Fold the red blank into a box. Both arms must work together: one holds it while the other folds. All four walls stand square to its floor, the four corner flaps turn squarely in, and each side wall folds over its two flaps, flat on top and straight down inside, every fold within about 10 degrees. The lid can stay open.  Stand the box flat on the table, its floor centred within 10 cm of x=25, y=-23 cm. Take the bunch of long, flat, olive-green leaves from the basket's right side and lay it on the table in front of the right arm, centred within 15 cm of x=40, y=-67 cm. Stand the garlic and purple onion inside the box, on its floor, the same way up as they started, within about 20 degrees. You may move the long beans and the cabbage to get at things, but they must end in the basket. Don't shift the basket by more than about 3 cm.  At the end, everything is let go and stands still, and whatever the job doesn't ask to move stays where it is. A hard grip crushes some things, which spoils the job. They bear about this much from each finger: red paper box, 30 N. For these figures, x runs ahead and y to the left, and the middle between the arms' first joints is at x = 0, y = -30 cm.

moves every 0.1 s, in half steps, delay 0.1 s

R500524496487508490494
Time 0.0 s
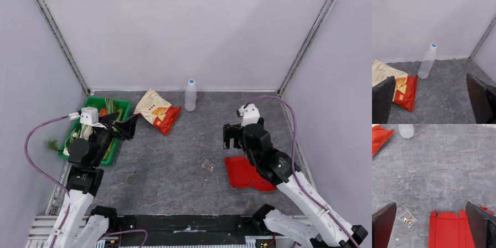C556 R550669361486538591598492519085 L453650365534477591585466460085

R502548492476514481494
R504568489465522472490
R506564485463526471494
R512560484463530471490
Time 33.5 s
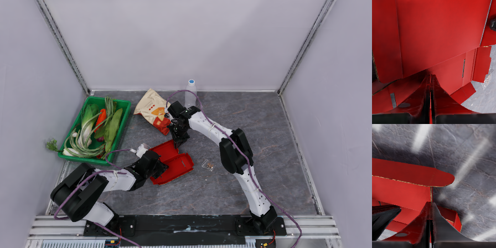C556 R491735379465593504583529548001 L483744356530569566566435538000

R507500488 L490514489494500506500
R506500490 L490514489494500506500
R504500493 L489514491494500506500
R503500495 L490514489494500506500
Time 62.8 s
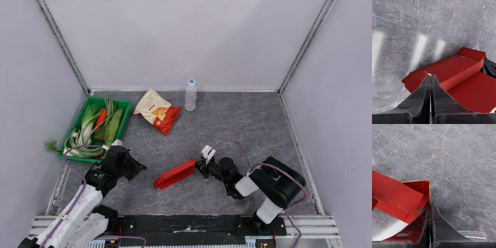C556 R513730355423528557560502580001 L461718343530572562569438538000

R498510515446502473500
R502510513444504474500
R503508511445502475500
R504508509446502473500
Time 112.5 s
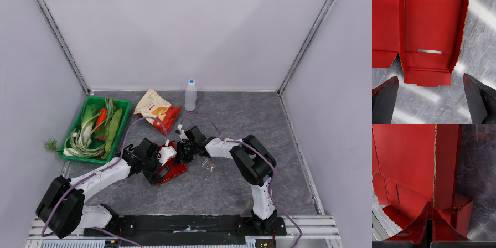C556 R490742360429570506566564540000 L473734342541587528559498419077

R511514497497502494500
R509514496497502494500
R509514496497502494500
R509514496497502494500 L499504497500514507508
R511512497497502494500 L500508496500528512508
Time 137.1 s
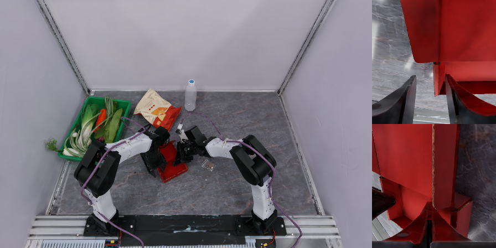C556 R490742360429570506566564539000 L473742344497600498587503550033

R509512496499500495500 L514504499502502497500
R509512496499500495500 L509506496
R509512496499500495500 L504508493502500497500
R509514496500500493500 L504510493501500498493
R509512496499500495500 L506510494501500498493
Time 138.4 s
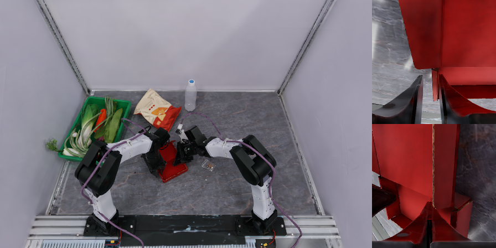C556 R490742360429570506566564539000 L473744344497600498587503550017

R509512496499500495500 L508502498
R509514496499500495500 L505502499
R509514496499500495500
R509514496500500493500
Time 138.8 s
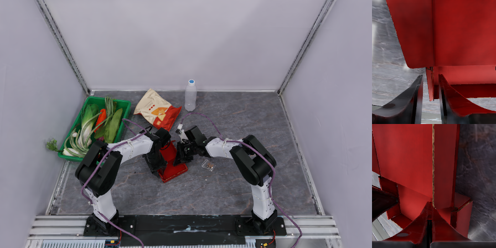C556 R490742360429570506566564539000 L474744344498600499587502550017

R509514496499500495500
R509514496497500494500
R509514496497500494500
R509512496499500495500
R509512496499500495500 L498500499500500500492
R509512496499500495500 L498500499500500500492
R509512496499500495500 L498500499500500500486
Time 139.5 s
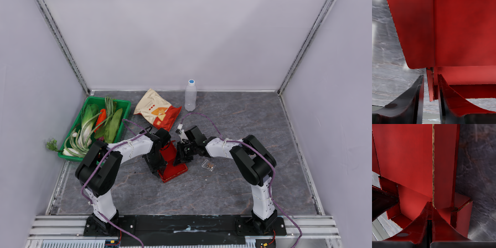C556 R490742360429570506566564539000 L474744344498600499586502550011

R509514496497500494500 L499498502500500500492
R509512496499500495500 L497498501500500500495
R509512496499500495500 L497498501500500500495
R509514496499500495500 L497498501500500500495
R509514496499500495500
R509512496499500495500
R509512496499500495500 L493498491496500502514
R509512496499500495500 L490496482494500506512
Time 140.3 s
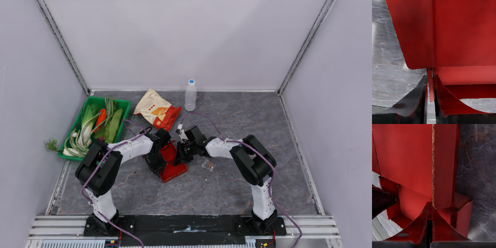C556 R490742360429570506566564539000 L474744344498600499587502550006

R509512496499500495500 L491480483494500506513
R509514496499500495500 L494462487494500506500
R509514496497500494500 L499446502499500502500
R509514496499500495500 L510432515506500497500
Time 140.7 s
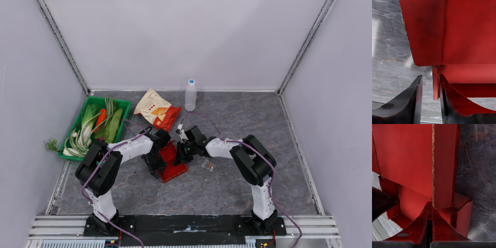C556 R490742360429570506566564539000 L473743342497600496586505550019

R509512496500500493500 L510440515509500496500
R509514496500500493500 L507454511509500496500
R509514496499500495500 L503468506505500499500
R509514496499500495500 L503476506
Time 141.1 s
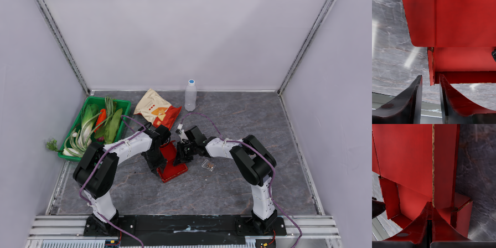C556 R490742360429570506566564539000 L474738343497600497586504550019

R509512496499500495500 L505478508
R509514496500500493500 L506478510506500497500
R509514496500500493500 L506482510506500497500
R509512496499500495500 L503486506
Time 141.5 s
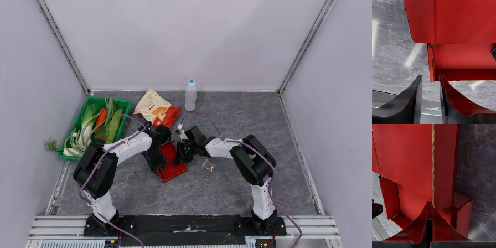C556 R490742360429570506566564539000 L474737343498600498586503550019

R509512496499500495500 L501490505
R509512496499500495500 L501496503
R509514496500500493500
R509514496499500495500
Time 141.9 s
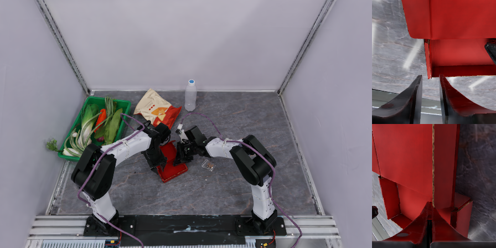C556 R490742360429570506566564539000 L475735344499600499587501550019

R509512496499500495500
R509506493496500491500 L483476493506500510511
R509498489494500490500 L470452484510502518511
R509494489494500490500 L465442484511502521509
R511486481491498488500 L466430499517512515511
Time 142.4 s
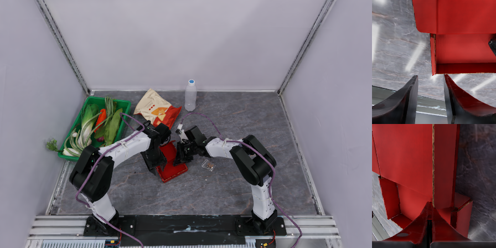C556 R490742360429570506566564539000 L473731343495600502587503549029

R515480471486496485500 L468430511521522512511
R523454485491502483500 L458444528520528509514
R527430505499508486500 L450456542519532507507
R528412519507512488500 L447470546517532507500
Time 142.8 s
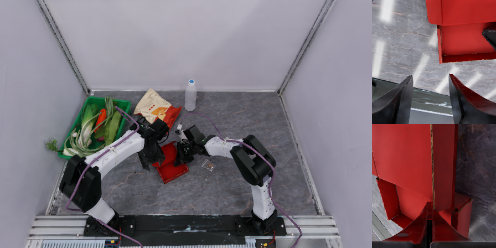C556 R492742359434575504571560536000 L470720345493599514590501543043

R535400519513516489500 L436480557515528506506
R538388522521520492500 L433484567517528507506
R534378520527520497500 L434484572519528504505
R541380517527522497500 L433482581521528503507
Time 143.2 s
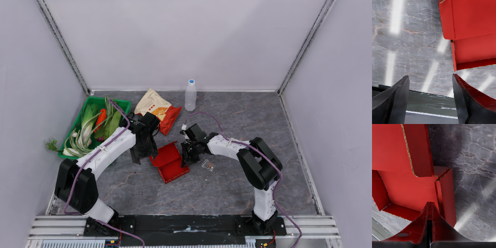C556 R501738357448585509582548531000 L461717351492598519594501534051

R551396507524524495500 L436480585524530503506
R553412501519526495500 L440478585525528501505
R555416498520526493500 L440478585525528501506
R556412500522528494500 L440478585523530500506
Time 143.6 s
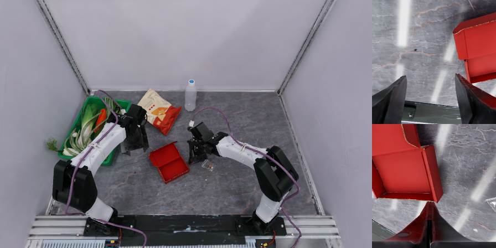C556 R510730356458588521589536528000 L450715360492596527597501525057

R550410502522526494500 L443480585524530498505
R551410500524528495500 L442482586524530498507
R552412498522528494500 L443486589523530500506
R550418495522526494500 L446488587522528499505
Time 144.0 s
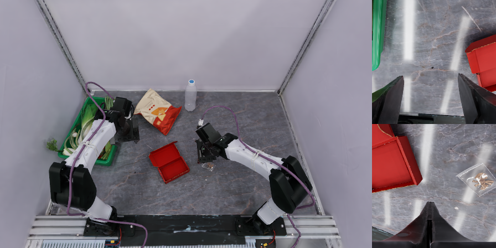C556 R520723355471590532595524520000 L440711369494593536599500517066

R551418493522526494500 L443490592522530499507
R553418492523526493500 L442494591521530501506
R552422491522526494500 L442494586521530501500
R554420490525528494500 L440492590521530501506
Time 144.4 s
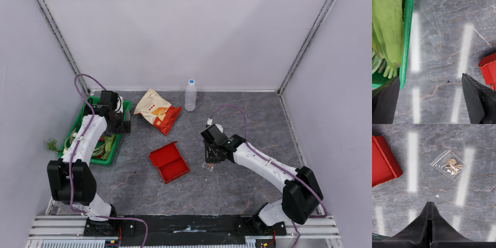C556 R530717353484590541599512511000 L430708378497590543600500508074

R556420491525528494500 L439490592523530500506
R553422492525526494500 L440492590523528500505
R552422494526526495500 L436494585521520501507
R552420494526526495500 L432494583521514501507
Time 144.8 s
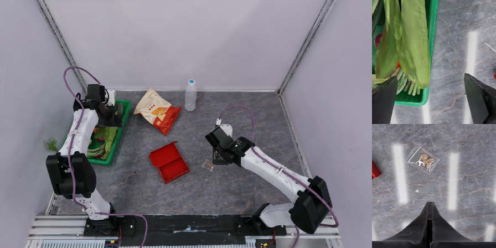C556 R540711351499588548600500501000 L420706387500587549600500500080

R551416496528526496500 L427494585521508501505
R554412490527526497500 L446500568516508500500
R558406485528524500500 L469504549513508498500
R566406483527524505500 L490506536510510499500
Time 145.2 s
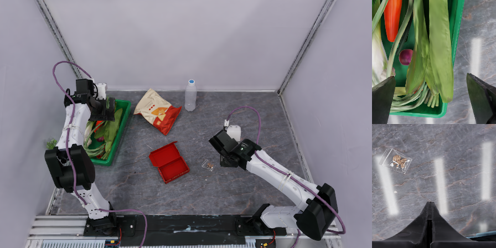C556 R549706348514584553599488492000 L411704395499585553600501499085

R574410481527526509500 L496506530511510497500
R569422485524524510500 L495506532510508499500
R575430486523526512500 L495506532510508499500
R576436485522526513500 L494508526508506498500
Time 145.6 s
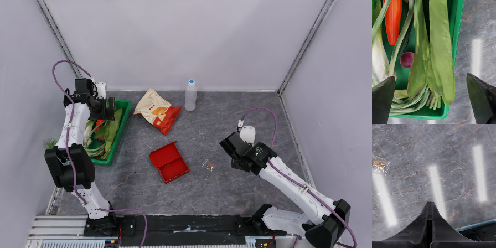C556 R560699344522579557597486482000 L411704396501584554600501497085

R572442484521524512500 L492506521505502499500
R576444482521524512500 L493500512
R578448481520524509500 L497496505
R577452480520524509500 L501496503
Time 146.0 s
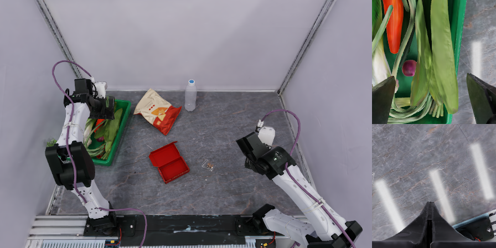C556 R573693341529576558594489468000 L410706399502583556600500495085

R578452479520522509500
R574456477520518509500
R569460478518514508500
R568460480519512507500
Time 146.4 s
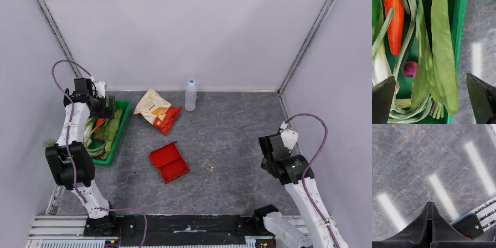C556 R588689337540573555587489451000 L410705399502582557600500495085

R562458486522510506500
R560454493526510506500
R540456507527504505500
R529454515528498503500
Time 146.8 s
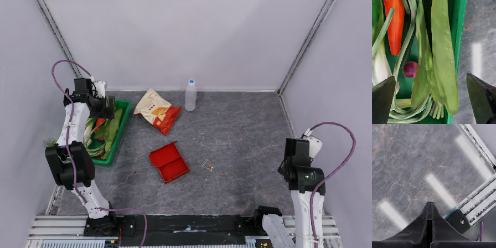C556 R602687330549573548577490437000 L410705399502582557600500495085

R521452519530494501500
R525450517531496499500
R524448519532496498500
R516446524534494494500
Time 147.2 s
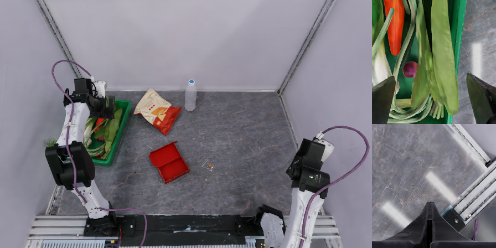C556 R608687327551574544573490432000 L410705399502582557600500495085

R512444528534492494500
R510444529533492492500
R513444526533494492500
R514442527533496492500
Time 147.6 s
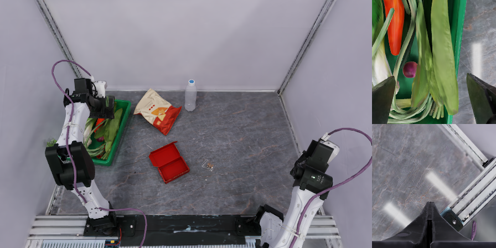C556 R611687326551574544572492431000 L410705399502582557600500495085

R515442525531496491500
R510444529531494491500
R505444531531492491500
R501442533531492491500
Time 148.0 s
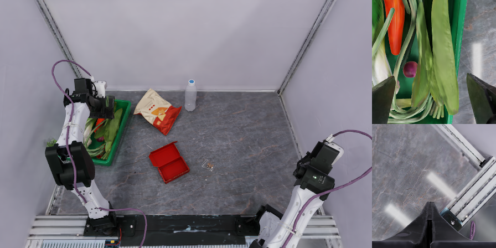C556 R613687325551574543570492429000 L410705399502582557600501495085

R501442533529492490500
R502442532530494488500
R503442530530494488500
R502444529529494490500
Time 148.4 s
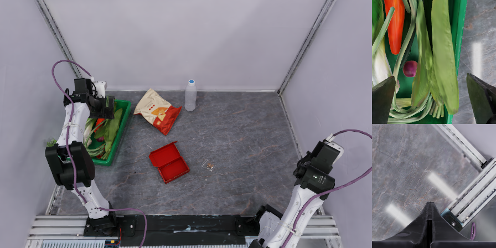C556 R613686326551573545571493430000 L410705399502582557600501495085

R501454522524496491500
R501472514515498495500
R501488505506500497500
hold
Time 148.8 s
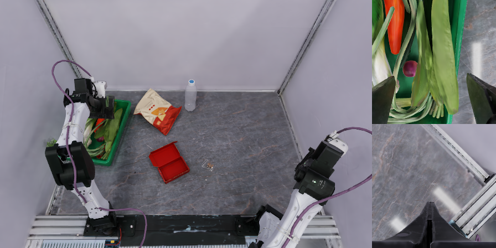C556 R613679329553565555573498432000 L410705399502582557600501496085

R501504498
R501506498
R501506498
R501506498
R501506498
R501506498
R499506497
R498504499
R498504499
R499504497 L495520516503500511500
R499504497 L491540532506498522500
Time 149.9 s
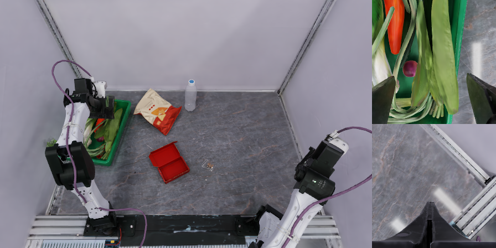C556 R613679329553564555573498432000 L410705399502582557600501496085

R499504497 L500566535503500523500
R499504497 L514586531499504518500
R499504497 L515580523496506511500
R499504497 L505566519498504508500
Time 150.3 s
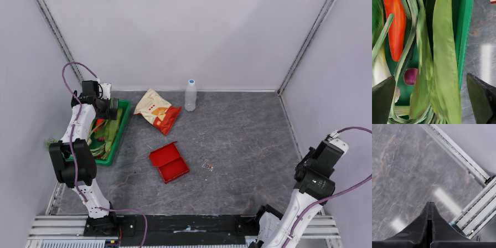C556 R613679329553564555573498432000 L411712402496582557600508495085

R499504497 L496552519501502505500
R499504497 L494550518503502506500
R499504497 L496556514
R499504497 L497554510
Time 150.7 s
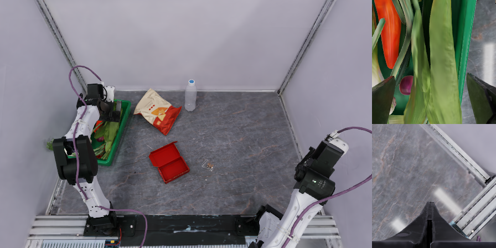C556 R613679329553564555573498431000 L412718404495582557599510495085

R499504497 L499548506498502503500
R499504497 L501540503
R499504497 L502538501496504502500
L504542498
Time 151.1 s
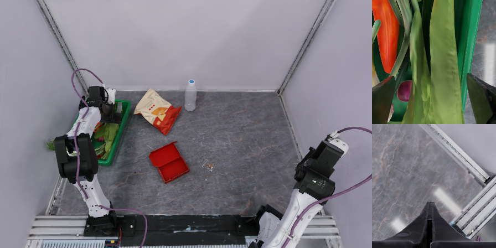C556 R613679329553564555573498431000 L411722405494582556599510495085

L502544497495504501500
L502542497495504501500
L502536497
L504530498
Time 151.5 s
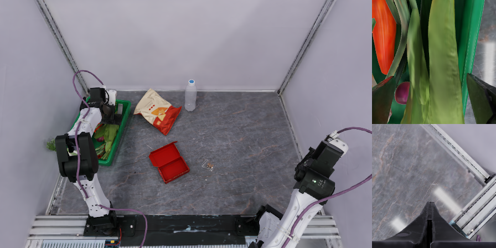C556 R613680329553565554573498431000 L411724404495583555599510495085

L502526497
L502526497
L502524497
L504524498
L501522498
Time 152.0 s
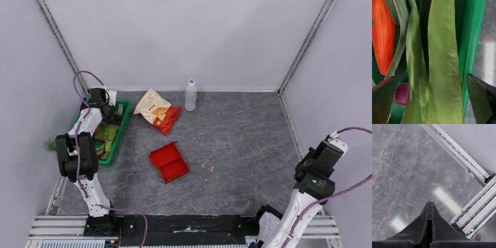C556 R613680329553565554573498431000 L411725404495583555599510495085

L502514501
L502506501
hold
hold
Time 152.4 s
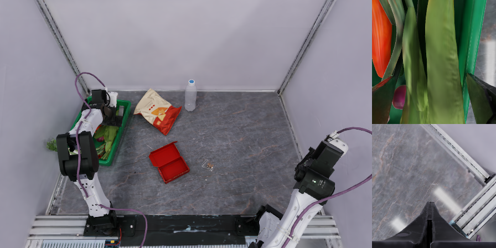C556 R613679329553565554573498431000 L411727404495584555599510494085

L499504497
L499504497
L499504497
L499504497
L499504497
L499504497
L499504497
L499502497
L495504497500500500486
L492504498500500500486
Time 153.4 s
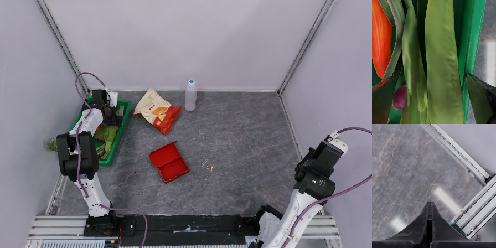C556 R613679329553565554573498431000 L412727405495583555599510493084

L491504499500500500489
L492500502
L492506502
L492510502
L493516500
L492522498
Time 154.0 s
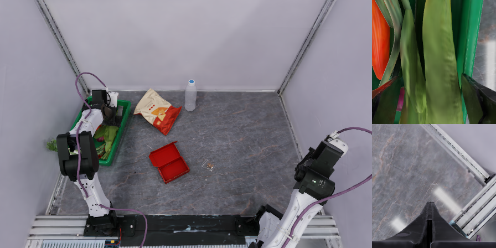C556 R613679329553565554573498431000 L412727405496583555599510492072

L493522496
L493522491
L494524487493498500500
L493524484491498499500
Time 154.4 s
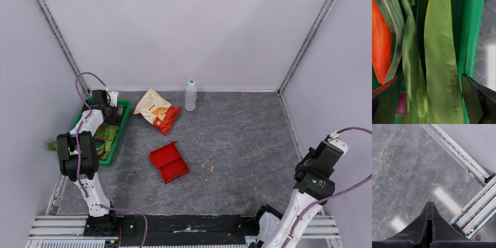C556 R613679329553565554573498431000 L412727406496582558599511492071

L495522485491498499500
L496516486494498499500
L496516486494498499500
L496514486494498499500
